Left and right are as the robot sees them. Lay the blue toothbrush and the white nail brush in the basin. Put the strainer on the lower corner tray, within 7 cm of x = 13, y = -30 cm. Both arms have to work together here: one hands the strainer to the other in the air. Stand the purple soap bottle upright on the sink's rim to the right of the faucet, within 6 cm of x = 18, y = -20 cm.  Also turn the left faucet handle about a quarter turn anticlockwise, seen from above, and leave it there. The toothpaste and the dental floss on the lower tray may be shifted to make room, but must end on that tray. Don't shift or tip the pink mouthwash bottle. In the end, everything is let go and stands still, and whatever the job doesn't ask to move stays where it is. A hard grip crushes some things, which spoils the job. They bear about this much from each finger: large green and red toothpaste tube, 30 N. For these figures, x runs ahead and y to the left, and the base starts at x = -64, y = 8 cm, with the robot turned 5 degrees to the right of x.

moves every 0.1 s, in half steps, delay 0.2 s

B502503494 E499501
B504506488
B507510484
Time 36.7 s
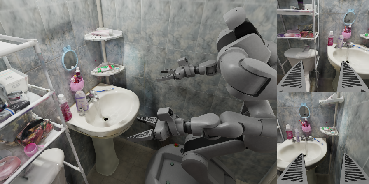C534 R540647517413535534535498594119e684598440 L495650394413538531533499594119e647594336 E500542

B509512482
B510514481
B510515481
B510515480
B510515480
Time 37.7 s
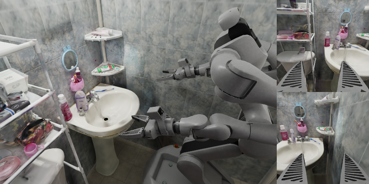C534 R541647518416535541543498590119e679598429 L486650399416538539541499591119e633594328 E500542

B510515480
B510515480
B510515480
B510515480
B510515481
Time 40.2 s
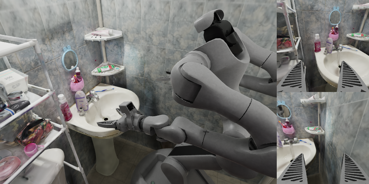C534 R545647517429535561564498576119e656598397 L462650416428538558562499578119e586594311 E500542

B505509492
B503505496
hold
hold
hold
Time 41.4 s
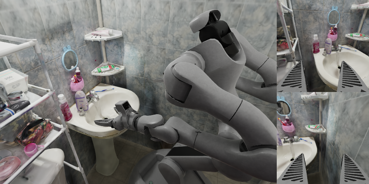C534 R537650518428538558562497578115e650610402 L458650418430538561565499576119e580594310 E500542

R373528536504472486491
R370524538505472488494
R370524538504472486492
R370526538504474486494
R373524541505474488491
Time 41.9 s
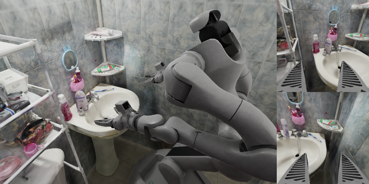C534 R507661524422548541541489591100e634638437 L458650418430538561565499576119e580594310 E500542

R376524542504474486494
R377524543505474485492
R377520546505474485494
R376518550504474486491
R373514553503476489494
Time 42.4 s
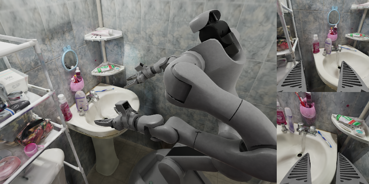C534 R476672529422559521515485598085e610643472 L458650418430538561565499576119e580594310 E500542

R374512551505476490491
R373510550505476488494
R387502551505480490492
R398490546505482493494
R425494530504486496500
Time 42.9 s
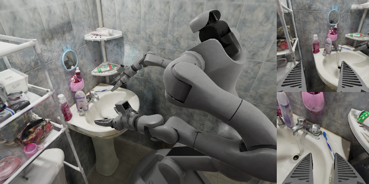C534 R446684537428569503489484598069e582630494 L458650418430538561565499576119e580594310 E500542

R445486523504492499500
R472490511
R487488506
R496492504
R497494503
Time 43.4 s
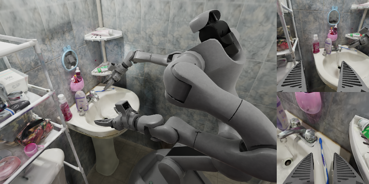C534 R433684541430572498480483596065e564619497 L458650418430538561565499576119e580594310 E500542

R499496501
R499496501
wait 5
R497510500500498503492
R493520501501498507492
R491536502501498510480
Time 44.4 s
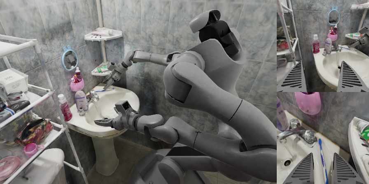C534 R432684542430571498480482596062e563619497 L458650418430538561565499576119e580594310 E500542

R490550501499498511483
R493546498500498508488
R495536497
R497526497
R497514500
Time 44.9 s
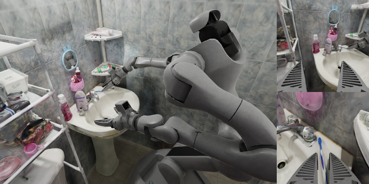C534 R430692542425566498479479595035e562620494 L458650418430538561565499576119e580594310 E500542

R497504503500502503466
R498500504500502503466
R500502500499500501487
R503504500499500499489
R503502500499500499489
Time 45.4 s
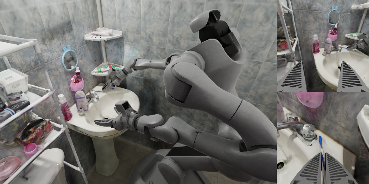C534 R429694542424565498479479595011e561620493 L458650418430538561565499576119e580594310 E500542

R501502501500502500489
hold
R503504500
R504504502
hold
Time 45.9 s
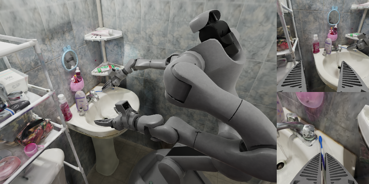C534 R429694542424565498479479595011e561620493 L458650418430538561565499576119e580594310 E500542

hold
hold
R503494497
R506486495
R517478482
R527476470
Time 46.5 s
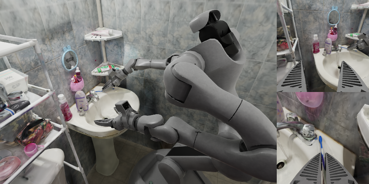C534 R429693542424565498480479596011e563621493 L458650418430538561565499576119e580594310 E500542

R543490446
R553502428
R564518413
R569524403
R562534396496496496491
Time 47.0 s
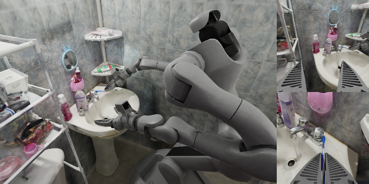C534 R438689531424565499480478596010e577630492 L458650418430538561565499576119e580594310 E500542

R553540404496496493491
R527554416497492484491
R507570421497488479491
R482568438497490479491
R470570446496490477491
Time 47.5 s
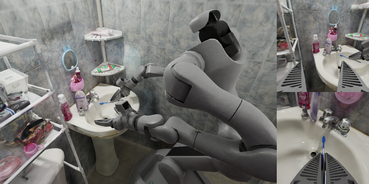C534 R450701507430571493474484595010e588637484 L458650418430538561565499576119e579594310 E500542

R467566457497492484491
R465560470500494492491
R473552476
R478538488
R486524494
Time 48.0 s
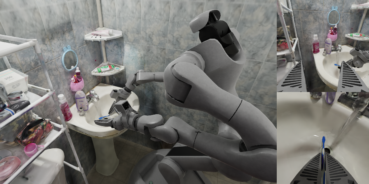C534 R447721495443581487466492594010e574635480 L458650418430538561565499576119e579594310 E500542

R490512498
R492502500501498501531
R493496501501498501531
R492494500501498501523
R493494501
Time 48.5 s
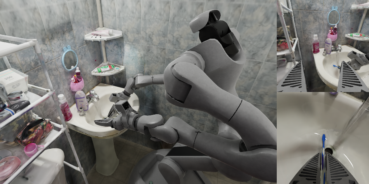C534 R445727494443581486466492594026e571634478 L458650418430538561565499576119e579594310 E500542

R492492500
R492492500
R494494500
hold
hold
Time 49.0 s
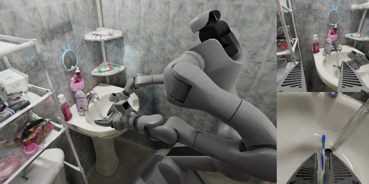C534 R445726494443581487466491593039e571634478 L458650418430538561565499576119e579594310 E500542

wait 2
R508484500
R514468501
R530448513497510503500
R540430523497516506500
R542426532494528511500
R539424540489538518500
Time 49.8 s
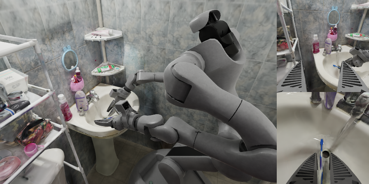C534 R446715496440579488468490594039e576636479 L458650418430538561565499576119e579594310 E500542

R540428542488542519500
R538432539485544519500
R531430537486544521500
R526430538488544519500
R516428545492546515516
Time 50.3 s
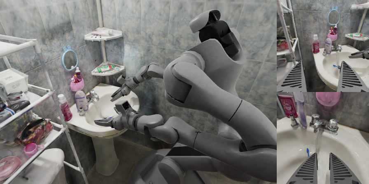C534 R452691512425566508506494600039e588642470 L458650418430538561565499576119e579594310 E500542

R508424554495550512516
R502418562498552510525
R498418564500552508518
R489422566498550507523
R484428569497548506516
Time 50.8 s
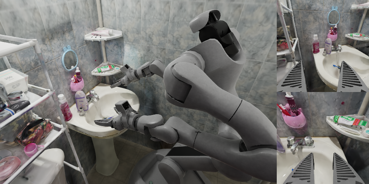C534 R455670529428556541549498587066e578641450 L458650418430538561565499576119e579594310 E500542

R474450564493546501508
R464462562489544497500
R455472557488538495500e409432566
R458476570489536494500e418428585
R461484573493526495500
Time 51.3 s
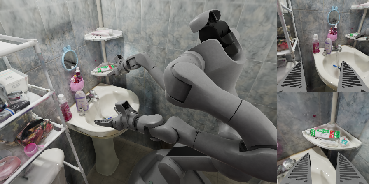C534 R451658547452559565581501559084e554625442 L458650418430538561565499576119e579594310 E500542

R458488564497512497500
R462496553
R466500549
R474502545
R479504540
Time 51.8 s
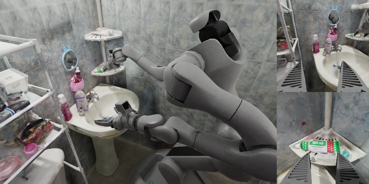C534 R442657563465563569589500546084e540611458 L458650418430538561565499576119e579594310 E500542

R484502530e496484541
R489502523e500488535
R506500516
R512500495
R523504474
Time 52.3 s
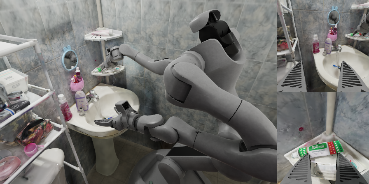C534 R438657571464563569589501546084e538607466 L458650418430538561565499576119e579594310 E500542

R532512458
R535514452
R535514452
R527516462
R520516468
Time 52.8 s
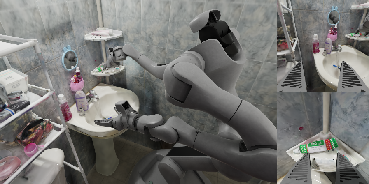C534 R444655565464562570589501545084e541612462 L458650418430538561565499576119e579594310 E500542

R512514481
R505514488
R502512493
R502510493
R502510493
